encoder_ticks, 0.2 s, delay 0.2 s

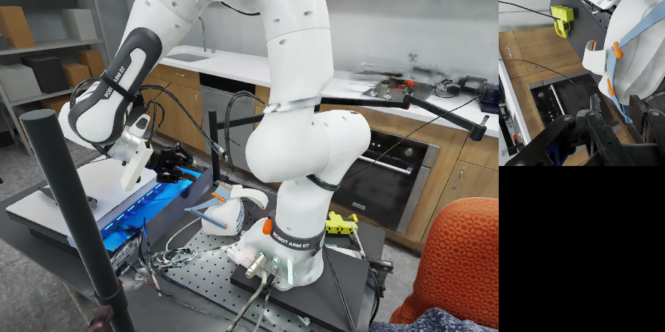R joints 144 21 48 -128 -33 84 88, 326 -44 195, -64 -53 -56, 48 28 -83, 35. Camera -124 478 634, 40 -75 -53, -88 -47 0
3690,2286,2596,594,1674,3003,3052,35

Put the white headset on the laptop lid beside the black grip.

3681,2301,2608,597,1668,2998,3058,34
